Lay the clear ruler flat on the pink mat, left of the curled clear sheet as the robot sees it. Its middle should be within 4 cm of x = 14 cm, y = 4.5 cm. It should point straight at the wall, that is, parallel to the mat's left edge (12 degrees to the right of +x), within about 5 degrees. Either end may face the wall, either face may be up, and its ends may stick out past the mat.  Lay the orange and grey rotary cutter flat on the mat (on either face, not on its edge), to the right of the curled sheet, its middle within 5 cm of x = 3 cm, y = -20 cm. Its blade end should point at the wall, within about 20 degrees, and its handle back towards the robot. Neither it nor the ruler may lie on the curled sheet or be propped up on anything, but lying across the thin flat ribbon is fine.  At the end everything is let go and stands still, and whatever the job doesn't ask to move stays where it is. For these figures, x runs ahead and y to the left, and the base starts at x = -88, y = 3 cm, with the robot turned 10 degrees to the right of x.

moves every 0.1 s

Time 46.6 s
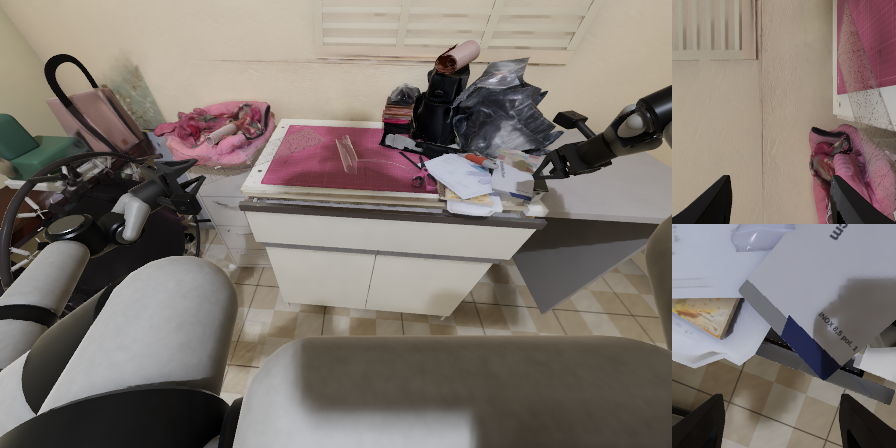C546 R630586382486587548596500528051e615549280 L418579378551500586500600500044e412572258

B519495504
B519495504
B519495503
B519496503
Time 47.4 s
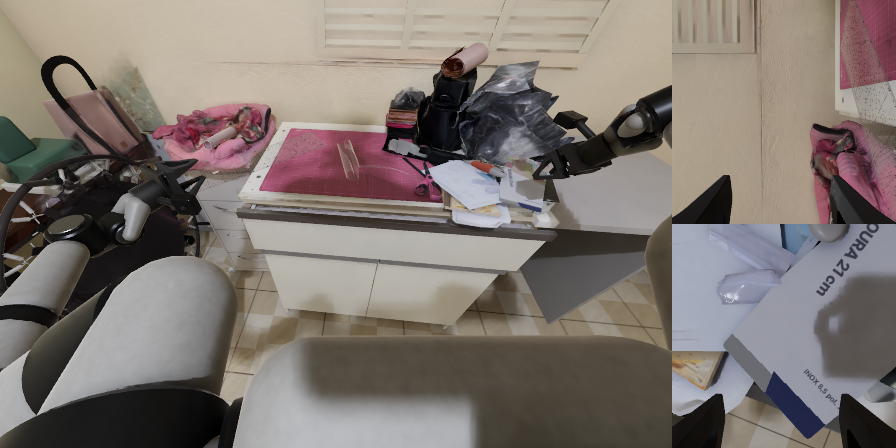C546 R630586382486587548596500528051e615549280 L418579378551500586500600500044e412572259

B518495503
B519495503
B519495504
B519495504
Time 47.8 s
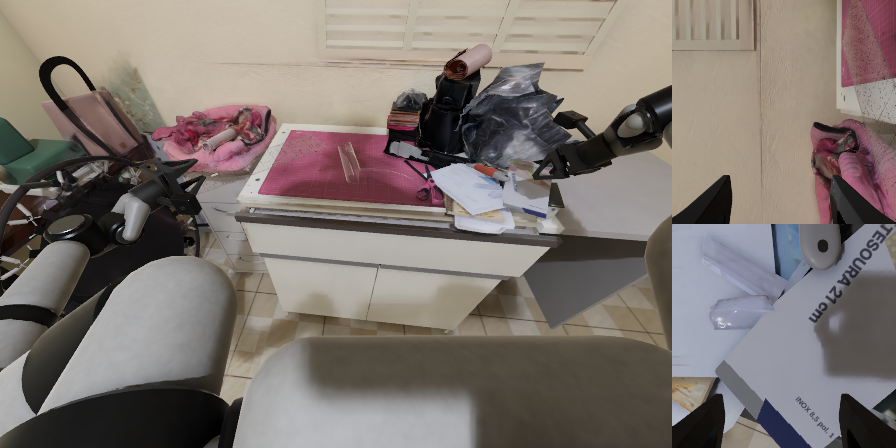C546 R630586382486587548596500528051e615549280 L418579378551500586500600500044e412572258

B519495504
B519495503
B519495503
B519495503
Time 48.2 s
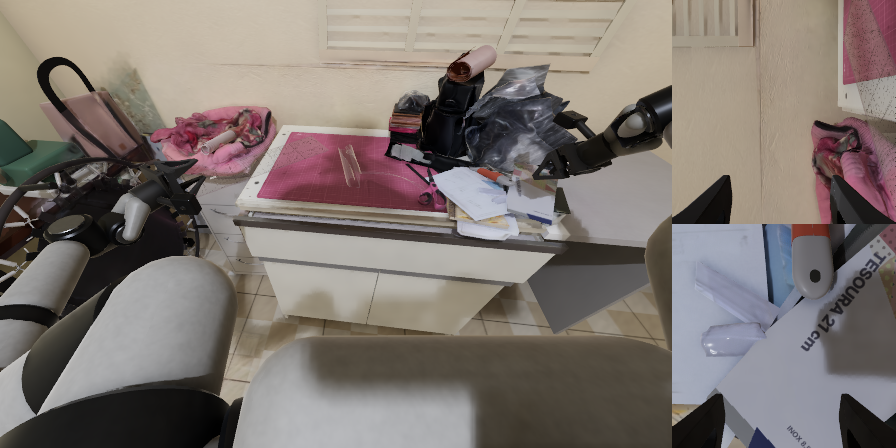C546 R630586382486587548596500528051e615549280 L418579378551500586500600500044e412572258

B518495504
B518495504
B518496504
B519496503
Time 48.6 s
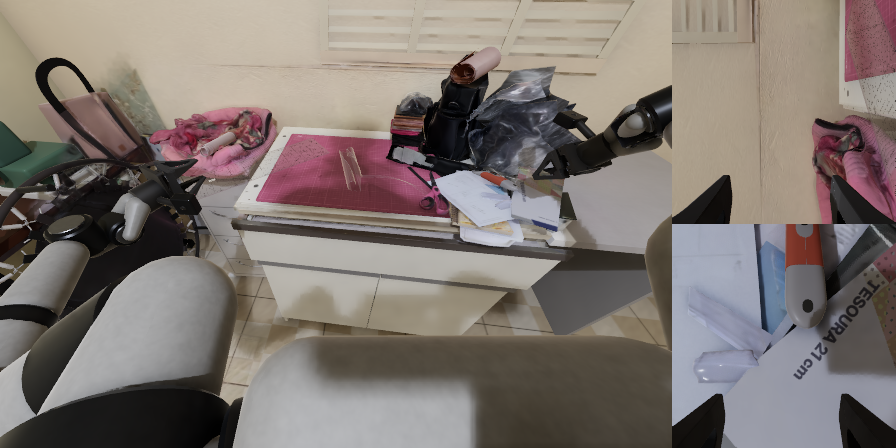C546 R630586382486587548596500528051e615549280 L418579378551500586500600500044e412572259

B519495503
B519495503
B519495504
B519495504
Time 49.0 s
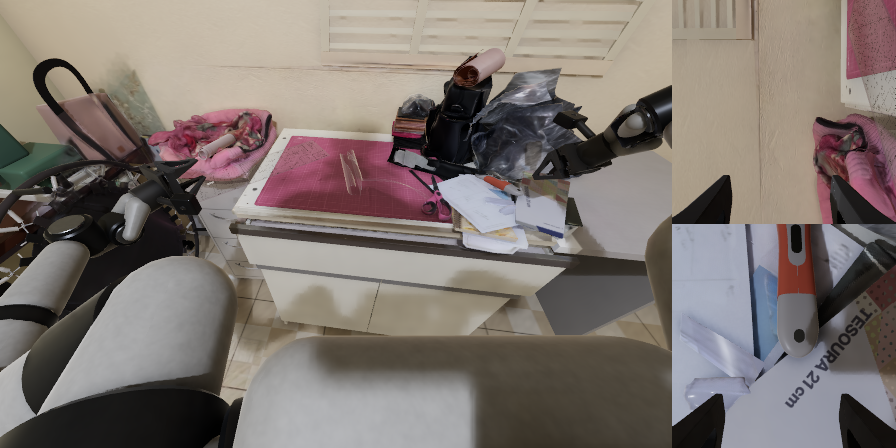C546 R630586382486587548596500528051e615549280 L418579378551500586500600500044e412572258

B518495504
B518495503
B518495503
B519495503
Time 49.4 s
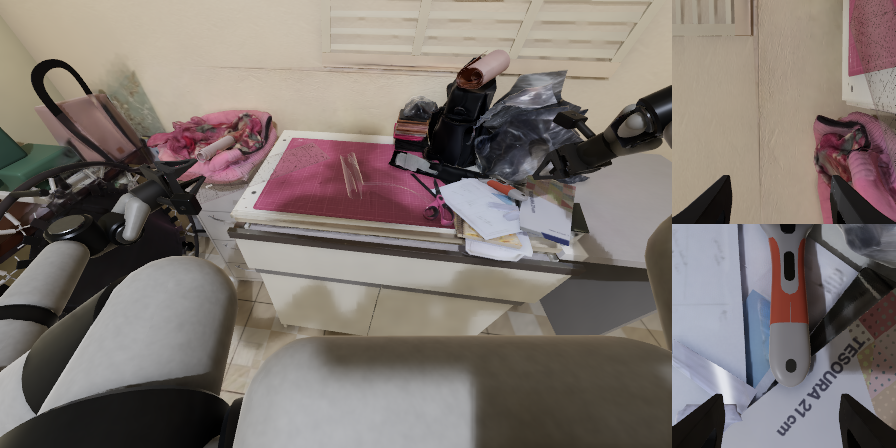C546 R630586382486587548596500528051e615549280 L418579378551500586500600500044e412572258

B519495504
B519495504
B519495504
B519495504
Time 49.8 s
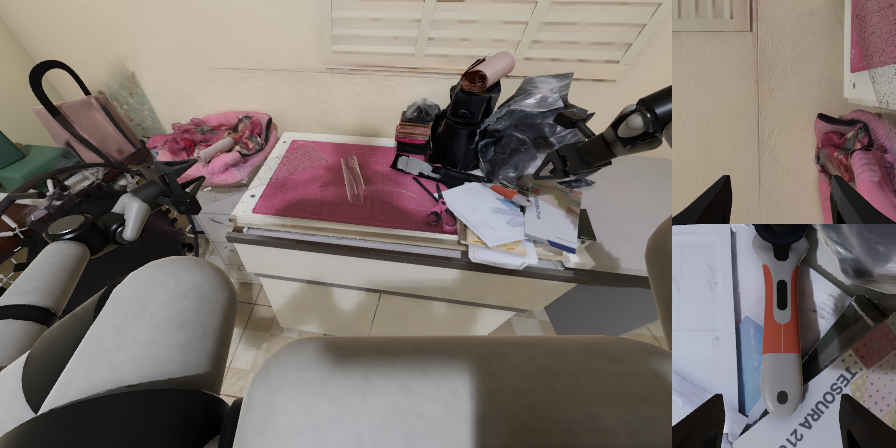C546 R630586382486587548596500528051e615549280 L418579378551500586500600500044e412572258

B519495503
B514496502
B509497501
hold
